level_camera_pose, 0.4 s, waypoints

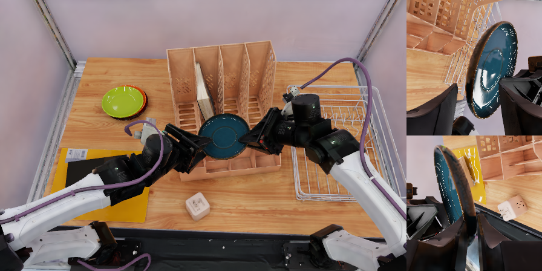R 101 703 412, -66 56 50, 58 81 -13, 11. L -10 713 396, 53 43 73, 31 -90 30, 46. Camera 961, -1 86 52, 100 1 0
R525676353434556550558581487011 L497678349553543573531410530046

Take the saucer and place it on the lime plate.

R525676353434556550558580487000 L498681348554544572531410531000
